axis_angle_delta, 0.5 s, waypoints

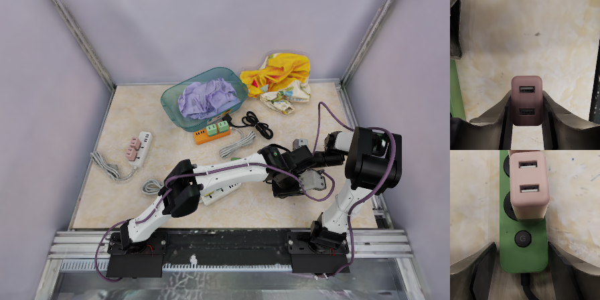R 274 -245 20, 10 88 -46, 99 -13 -4, 58. L 157 -202 75, -6 -44 -90, -100 7 3, 26. Camera -112 -22 857, 49 3 -87, 0 -100 -3

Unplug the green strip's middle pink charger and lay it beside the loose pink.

right position: 0.3 0.1 -0.2; rotation: -0.05 -0.85 0.52 2.5; gripper: 0.2
left position: 0.6 2.2 -4.3; rotation: 0.87 -0.17 0.46 10.3; gripper: 0.0
